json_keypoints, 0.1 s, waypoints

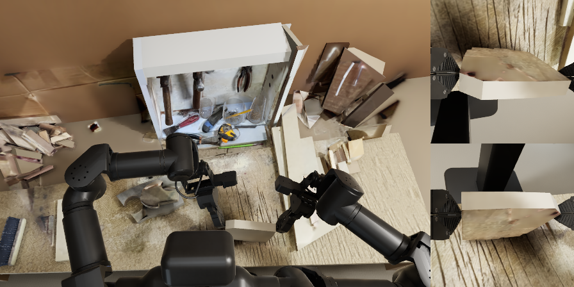R 222 -269 143, -35 40 -84, 90 -11 -43, 0. L 244 -68 137, -45 -30 -84, -89 9 44, 0. Camera -30 -35 1223, 48 -2 -88, -2 -100 1
{"right": {"points": [264.4, -317.6, 244.4, 213.2, -268.0, 147.3, 231.2, -270.3, 138.8]}, "left": {"points": [297.5, -32.1, 238.3, 234.8, -67.3, 141.7, 252.7, -69.0, 132.9]}}

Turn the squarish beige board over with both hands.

{"right": {"points": [281.1, -316.4, 245.2, 228.1, -267.0, 148.9, 246.1, -268.7, 140.3]}, "left": {"points": [313.3, -41.3, 238.5, 251.1, -80.9, 143.3, 268.9, -82.5, 134.4]}}
